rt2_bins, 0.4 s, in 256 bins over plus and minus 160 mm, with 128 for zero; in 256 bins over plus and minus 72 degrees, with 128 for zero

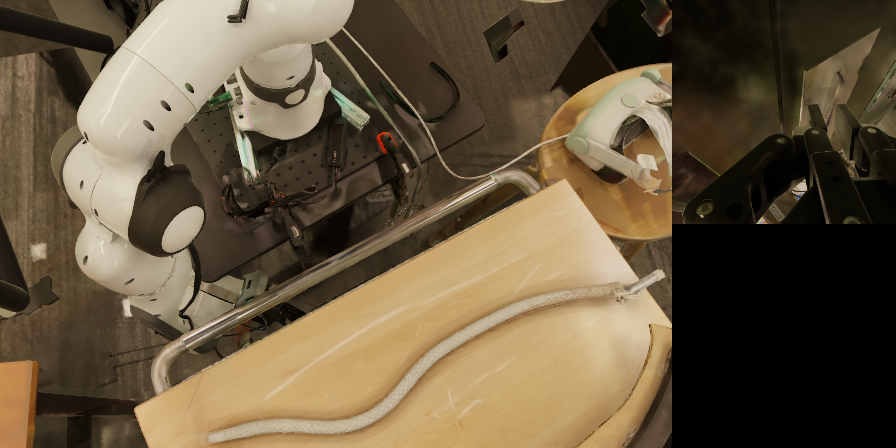R 329 -114 264, 67 60 -43, -54 2 -84, 16. Camera 507 -175 1514, -29 16 -95, 48 88 0

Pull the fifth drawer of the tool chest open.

0 131 128 124 128 128 128 209
